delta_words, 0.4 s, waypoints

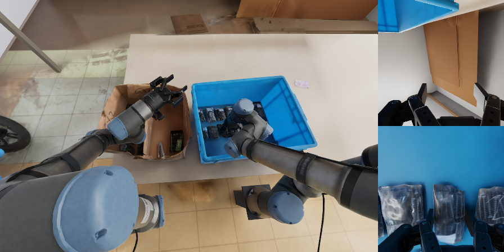R 263 811 314, 0 100 0, -99 0 -12, 51. L -21 456 392, 69 0 72, -72 0 69, 75. Camera 831, 4 92 39, 100 -4 0

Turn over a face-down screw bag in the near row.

R left 10 up 30 tipaway 0 open 1 L up 1 tipaway 0 close 1
